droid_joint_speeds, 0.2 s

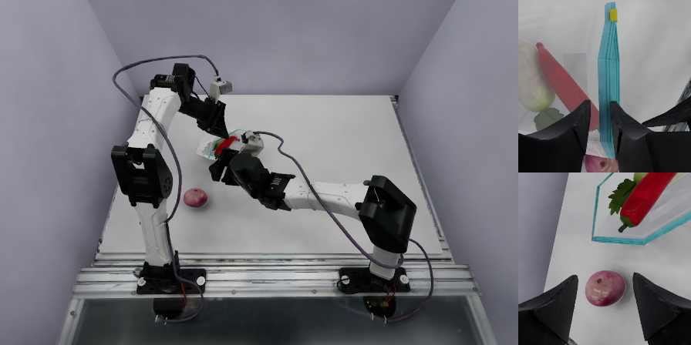R joints 61 108 74 10 24 52, 303 157 167, 75 54 -38, 23 -75 -62, 60. L joints -6 122 121 -72 45 31, 423 152 187, 12 -73 -68, -73 -53 44, 22. Camera -117 43 856, 50 0 -86, -1 -100 0

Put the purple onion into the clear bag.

[0.07, 0.06, 0.01, 0.13, -0.20, -0.58, 0.26, 0.00, 0.00, 0.00, 0.00, 0.00, 0.00, 0.81]
